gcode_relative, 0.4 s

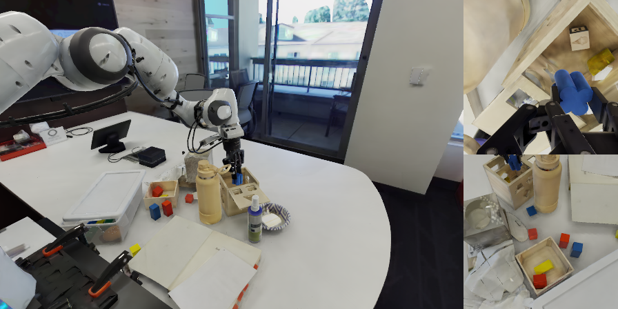R 712 -152 160, -9 -20 -98, 100 0 -10, 38. Camera 16 -546 658, 77 46 -45, 50 -86 -2

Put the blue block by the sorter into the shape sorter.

G91 G1 X0.2 Y0.1 Z-6.7 A-0.2 B0.3 C0.2 S0.0
